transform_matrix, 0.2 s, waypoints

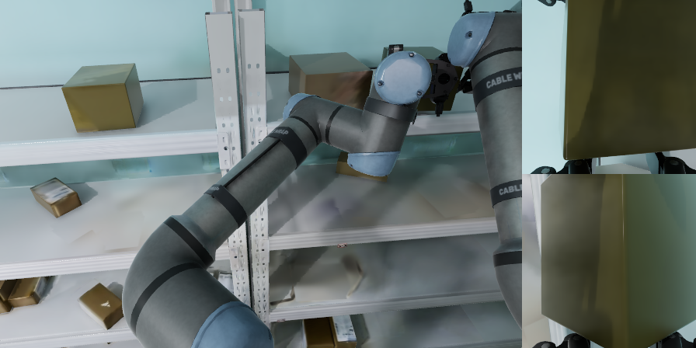R 594 -415 440, 63 19 -75, 76 0 65, 48. L 587 -273 441, 91 -26 -32, -33 0 -94, 47. Camera -181 -5 696, 83 4 -55, 3 -100 -2
right matrix: -0.123 0.763 0.635 0.594 0.983 0.005 0.185 -0.415 0.138 0.647 -0.750 0.440; gripper: 0.048
left matrix: -0.250 -0.331 0.910 0.587 -0.964 0.002 -0.264 -0.273 0.086 -0.944 -0.320 0.441; gripper: 0.047

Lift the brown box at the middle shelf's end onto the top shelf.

right matrix: -0.157 0.764 0.626 0.617 0.977 0.026 0.213 -0.417 0.147 0.645 -0.750 0.440; gripper: 0.047
left matrix: -0.236 -0.338 0.911 0.607 -0.967 -0.010 -0.254 -0.283 0.095 -0.941 -0.325 0.439; gripper: 0.046
